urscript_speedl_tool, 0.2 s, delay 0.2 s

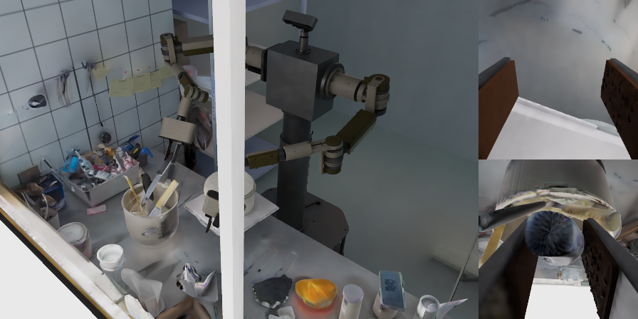R -293 1060 1554, -26 78 -57, 91 0 -41, 27. L -93 1202 1261, -28 96 0, -92 -26 30, 53. Camera 1366, 0 56 83, 100 0 0

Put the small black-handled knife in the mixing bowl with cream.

speedl(in_tool([0.002, -0.002, 0.027, 0.00, 0.12, 0.00]), a=5) # right
rq_move(255) # right
speedl(in_tool([0.001, -0.007, 0.014, 0.00, 0.00, 0.00]), a=5) # left
rq_move(218) # left
